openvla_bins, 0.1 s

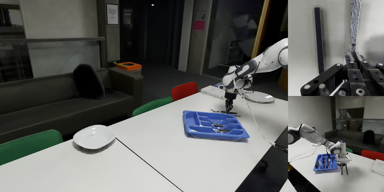R 602 123 1340, -3 94 35, -19 33 -92, 7. Camera 615, 3 -93 -37

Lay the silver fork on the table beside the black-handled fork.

128 130 129 128 128 128 0
